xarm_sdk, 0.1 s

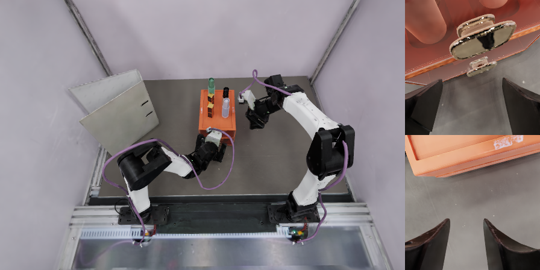R 361 -163 148, 17 55 -81, 95 -31 -1, 44. L 303 9 36, 82 -33 -46, -39 -92 -4, 80. Camera -155 30 924, 51 3 -86, -1 -100 -4
right.set_servo_cartesian([361.0, -163.2, 148.0, -179.5, -35.5, 71.9])
right.set_gripper_position(437)
left.set_servo_cartesian([303.2, 8.9, 36.0, -175.6, -62.5, -26.7])
left.set_gripper_position(795)

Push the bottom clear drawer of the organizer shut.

right.set_servo_cartesian([361.0, -163.2, 148.0, -179.6, -35.4, 71.9])
right.set_gripper_position(443)
left.set_servo_cartesian([310.3, -2.6, 42.4, -178.6, -64.3, -25.6])
left.set_gripper_position(799)
